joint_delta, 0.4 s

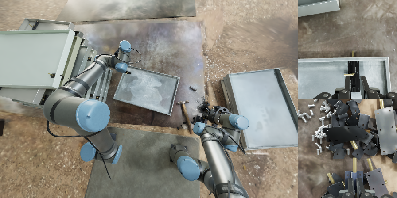R joints -101 -88 -140 -37 92 13, 334 -527 54, 8 -1 -100, -42 -91 -2, 7. L joints -92 -129 -78 -61 109 -83, 725 254 98, 7 35 -93, 98 -17 1, 17. Camera 281 -87 836, 20 9 -98, 12 -99 -6

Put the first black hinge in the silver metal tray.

R568564563380487636493 L500500500500500500501
